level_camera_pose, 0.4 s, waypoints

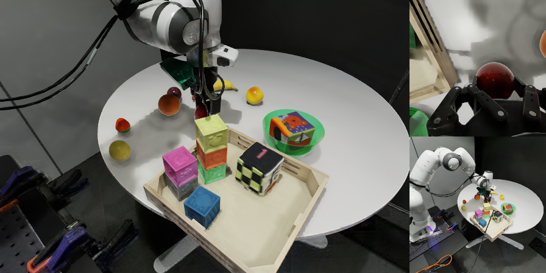R -10 419 581, 0 100 -1, -48 1 88, 70. Camera 461, -2 66 75, 100 2 0
R498605395500600499452501588070

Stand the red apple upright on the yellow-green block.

R499571377499600500452500588030
